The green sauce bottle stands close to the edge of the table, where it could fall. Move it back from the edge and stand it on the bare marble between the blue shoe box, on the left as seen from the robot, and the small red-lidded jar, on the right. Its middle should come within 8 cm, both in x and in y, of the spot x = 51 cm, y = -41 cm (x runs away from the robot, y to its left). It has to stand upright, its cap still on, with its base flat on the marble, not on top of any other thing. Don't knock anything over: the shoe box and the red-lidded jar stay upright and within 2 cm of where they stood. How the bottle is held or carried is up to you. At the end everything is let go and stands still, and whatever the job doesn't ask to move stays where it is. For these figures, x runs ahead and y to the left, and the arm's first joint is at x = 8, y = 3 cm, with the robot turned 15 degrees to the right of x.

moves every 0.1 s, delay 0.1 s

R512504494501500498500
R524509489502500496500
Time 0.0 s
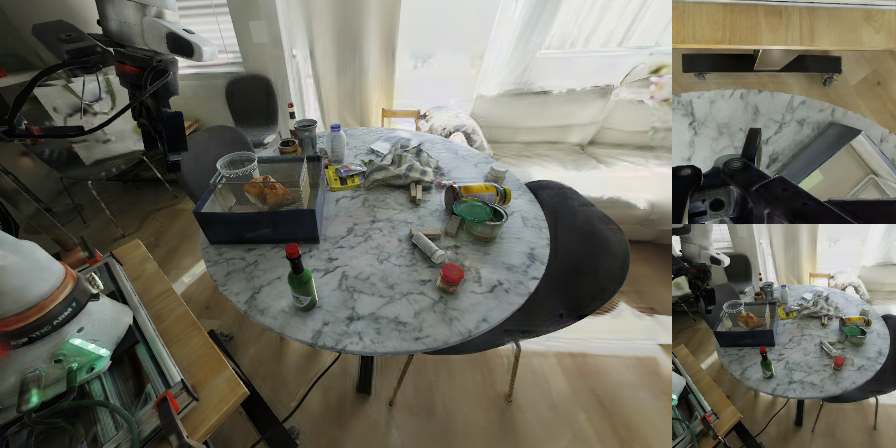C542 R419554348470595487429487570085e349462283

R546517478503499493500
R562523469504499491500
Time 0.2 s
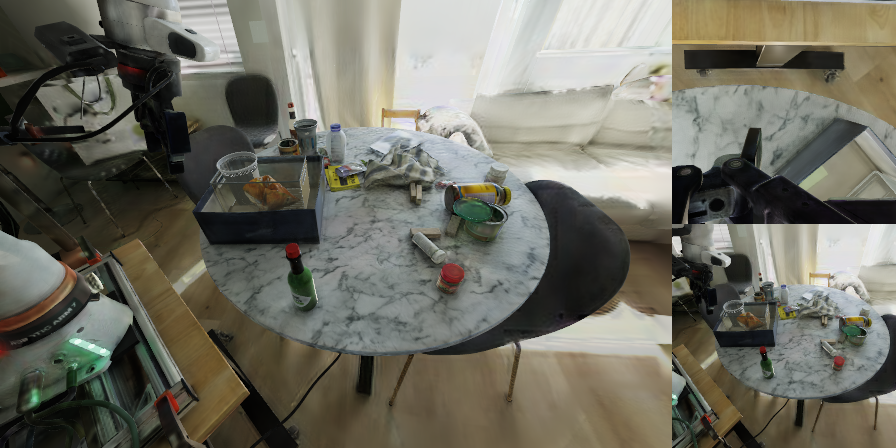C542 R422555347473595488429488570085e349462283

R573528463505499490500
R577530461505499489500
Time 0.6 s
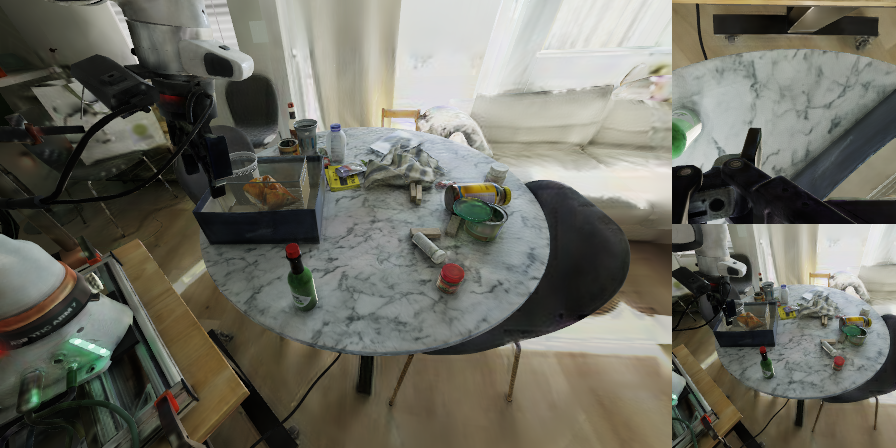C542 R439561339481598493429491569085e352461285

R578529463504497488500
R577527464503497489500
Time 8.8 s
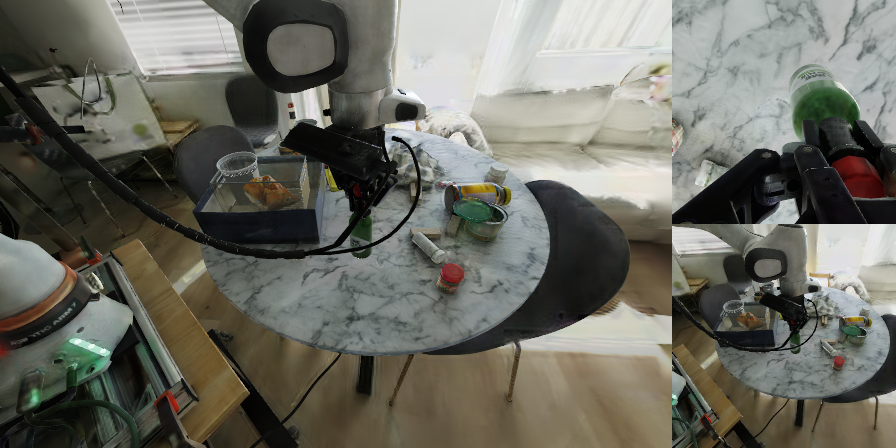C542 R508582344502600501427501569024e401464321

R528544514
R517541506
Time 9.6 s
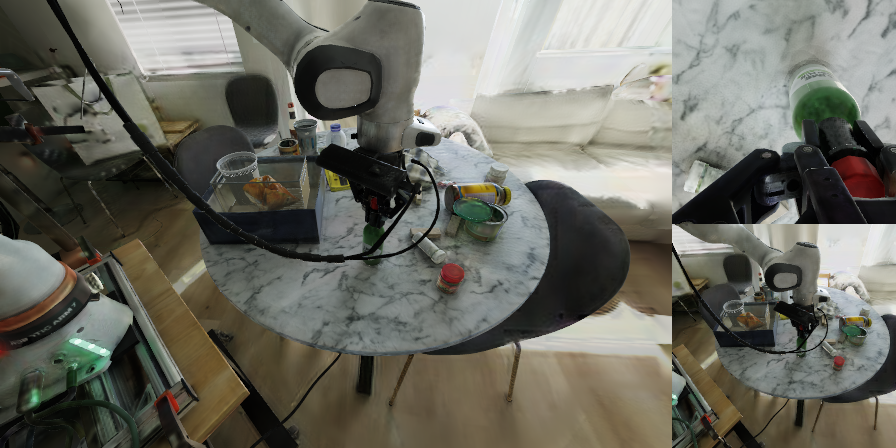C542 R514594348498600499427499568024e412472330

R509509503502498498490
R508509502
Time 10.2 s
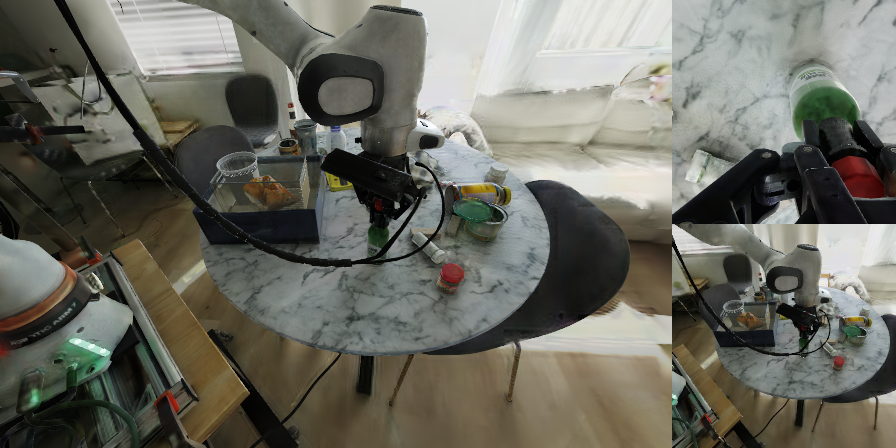C542 R517595349500600501426500567024e413473330

R499503500
R499503500
R499503500
R499503500
R499503500
R499503500
R499503500
R499503500
R499502500500501500540
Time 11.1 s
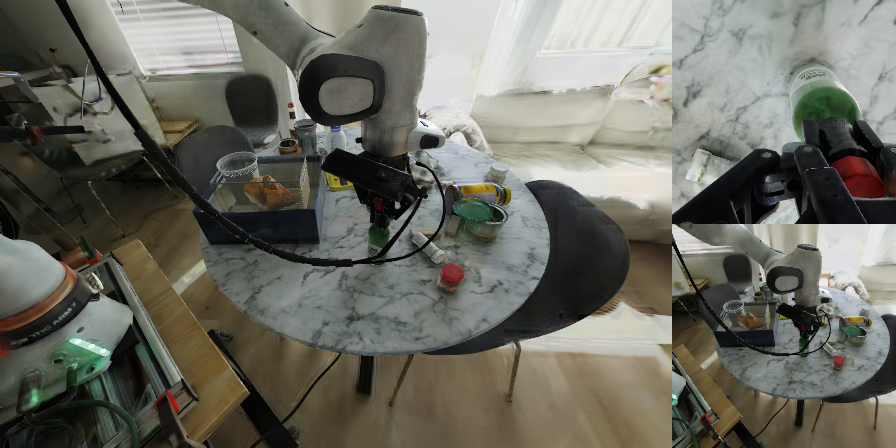C542 R517595349500600501426500567024e413473330

R499502500500501500540
R499501500500501500540
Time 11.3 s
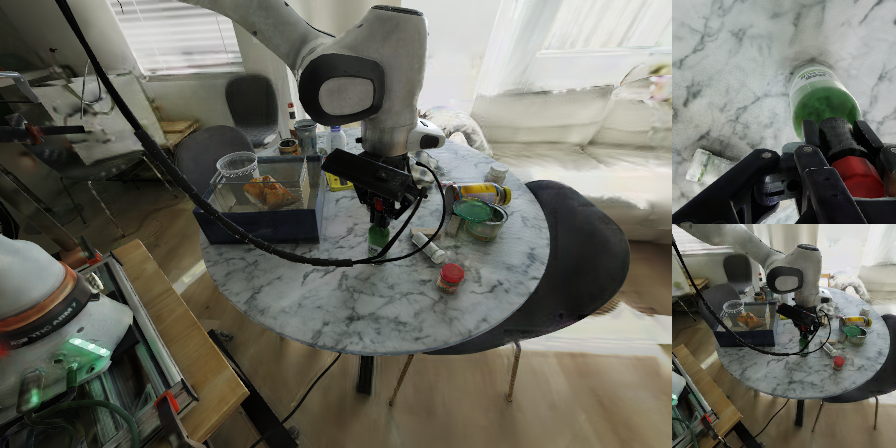C542 R517596349500600501426500567028e413473331

R499497500500500500540
R500482500500500500540
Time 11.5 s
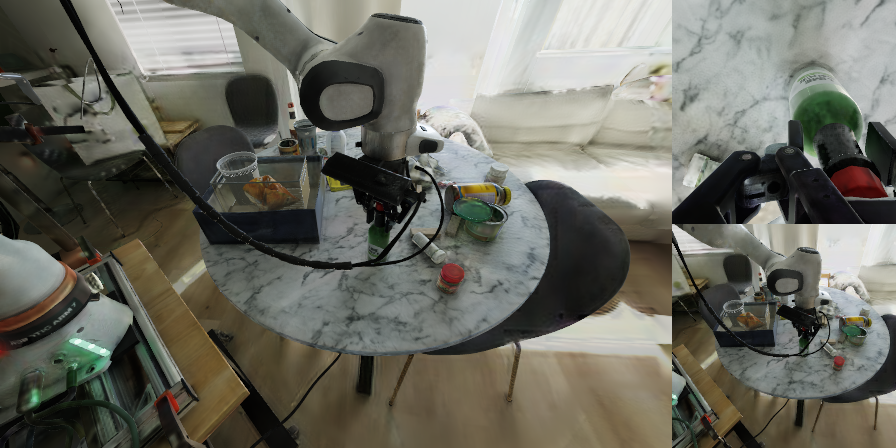C542 R517597349500600500426500567041e414474331

R500468500500500499536
R500448500500501499527
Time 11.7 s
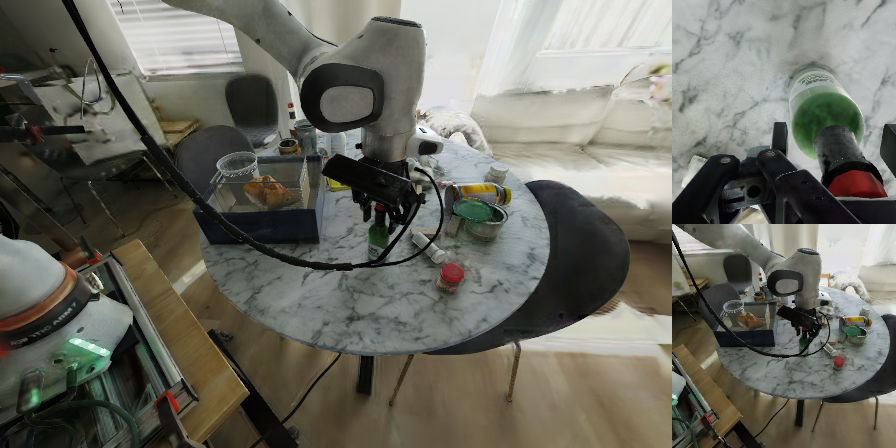C542 R517598349500600500426500567062e414474331

R496431498500501500519
R492423496500501501511
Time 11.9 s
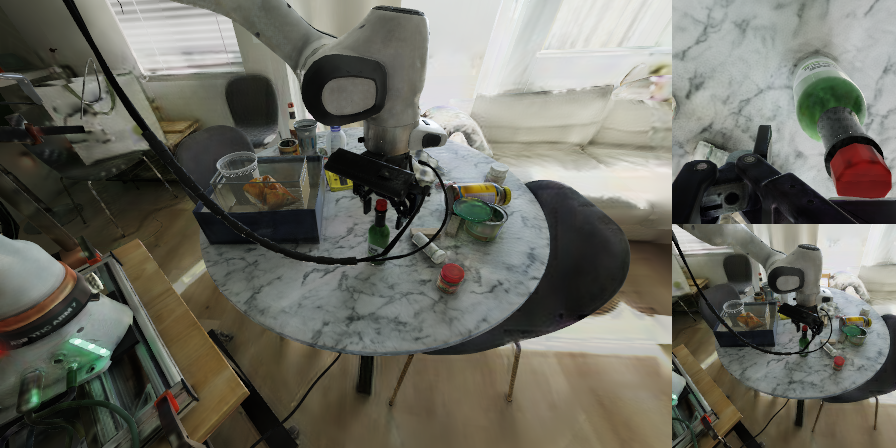C542 R519594350501600501425501566078e413473331

R490421494
R488441493
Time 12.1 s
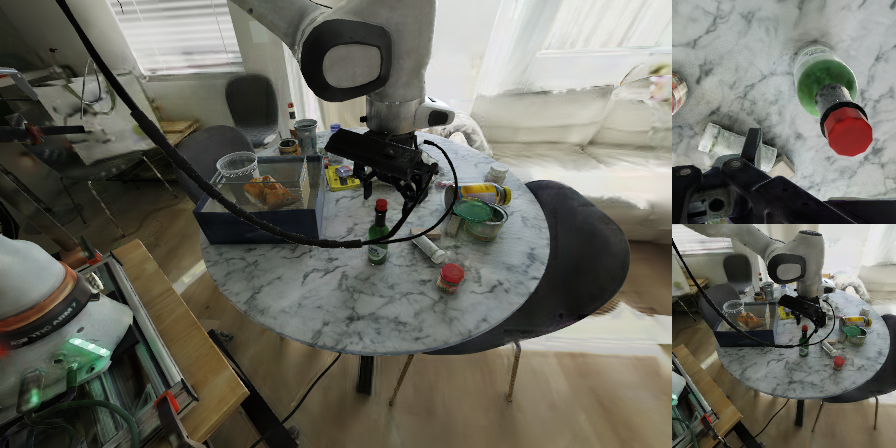C542 R520587351502600501425500566085e412472329

R487461493498502502500
R487479493497502503500
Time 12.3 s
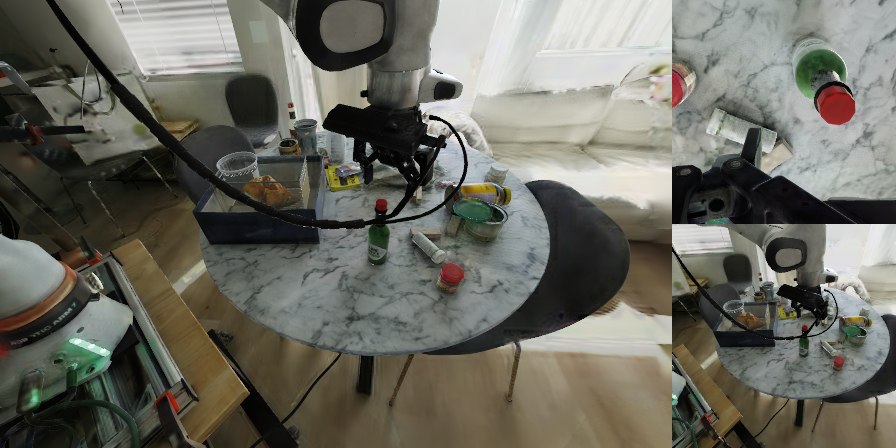C542 R520576351502600503425500566085e408469326

R488487493497502503500
R489489493497501502500
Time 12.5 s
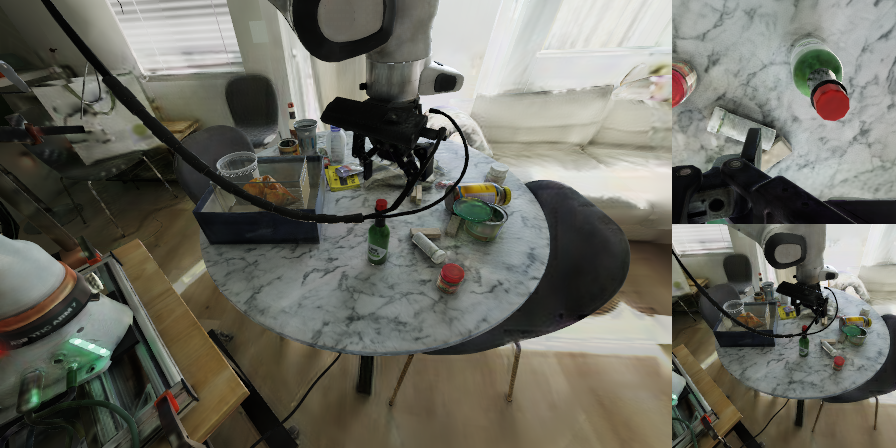C542 R519575351502600503425500566085e408468326

R490488493497501502500
R491488495
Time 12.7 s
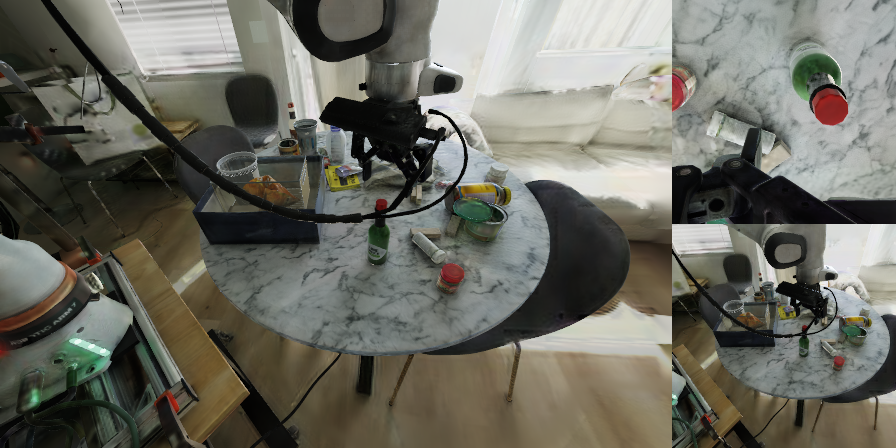C542 R519575350501600502425500566085e408468326

R493489497
R496491499
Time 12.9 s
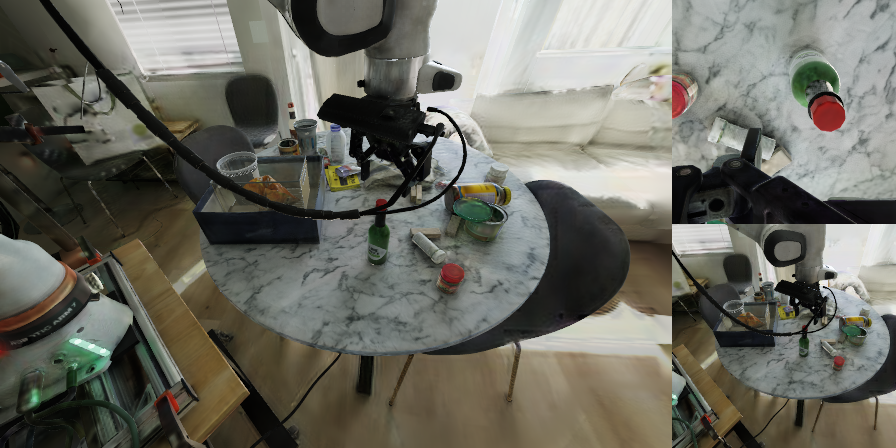C542 R517574349500600500426500567085e407468325

R498496499
hold
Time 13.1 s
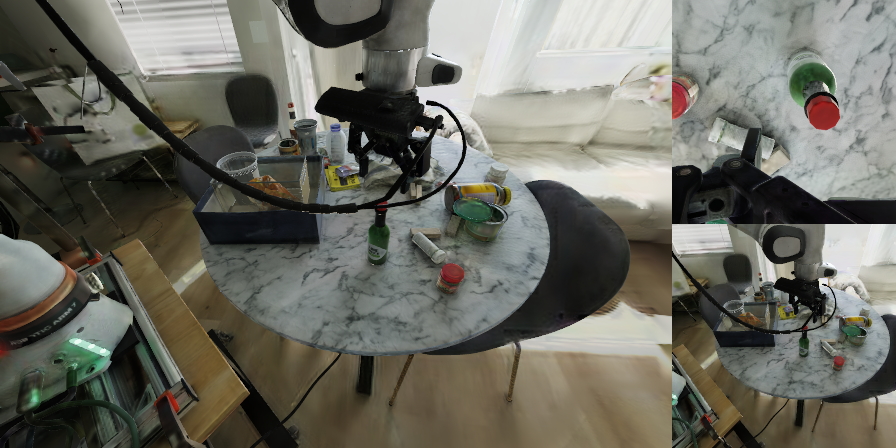C542 R517572349500600500426500567085e406467325

R499503500
R499504500
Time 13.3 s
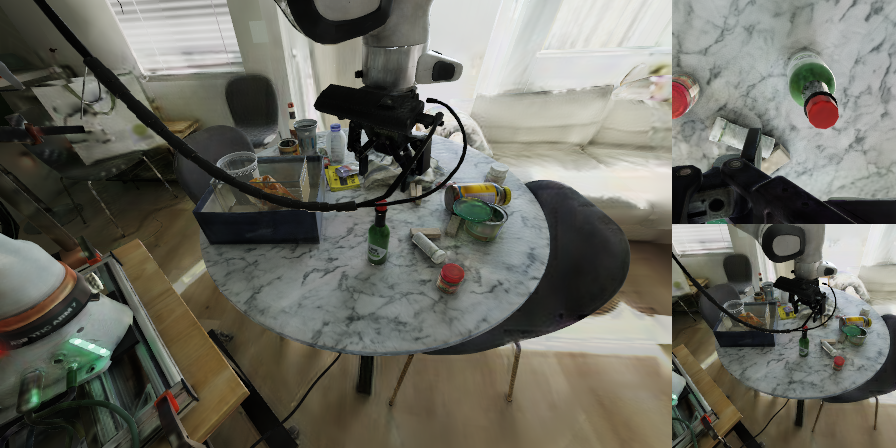C542 R517571349500600500426500567085e406467325

R499504500
R500503500
R501502500
